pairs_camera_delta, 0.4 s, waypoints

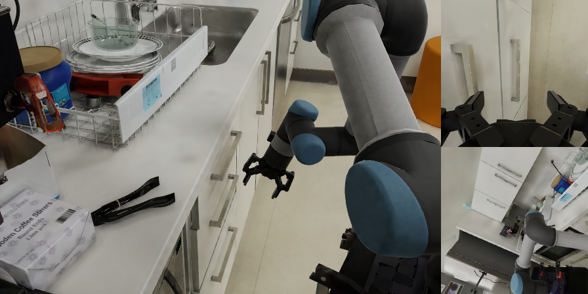R 117 126 1329, -38 78 49, 90 43 0, 85. Camera 556, 0 -84 -54

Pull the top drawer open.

position x=+6 y=-105 z=-62 rotation rx=+1.7 ry=-9.3 rz=+12.7 grip=+1
